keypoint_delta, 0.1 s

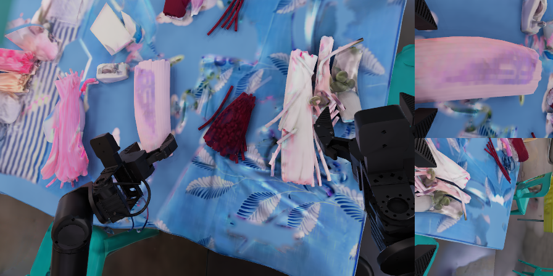R 47 565 179, -7 59 81, 100 1 8, 108. L -464 699 182, -8 77 64, 99 -1 13, 108. Camera 720, -39 89 22, 92 40 0

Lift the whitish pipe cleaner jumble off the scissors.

R498500500499500500499501500 L500497501494498501503499502
